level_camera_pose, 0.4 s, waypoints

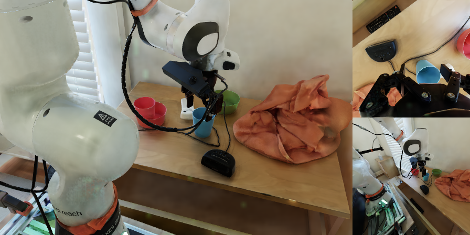R 69 499 696, -4 100 5, -64 -7 77, 80. Camera 630, 0 60 80, 100 0 0
R517625424496600505436493577080

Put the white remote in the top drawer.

R515625448500600504406499533080
